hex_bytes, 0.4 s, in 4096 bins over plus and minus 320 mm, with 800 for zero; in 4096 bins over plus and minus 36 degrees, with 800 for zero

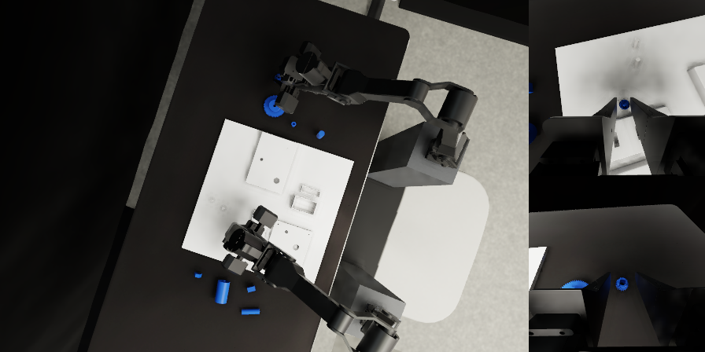R 41 1152 326, -67 67 32, 43 -1 90, 36. L -70 1162 -105, -44 85 29, 55 0 84, 19. Camera 1196, 0 100 4, 100 0 0

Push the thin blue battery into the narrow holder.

8008008008008008009758517DC7358187F47D4980
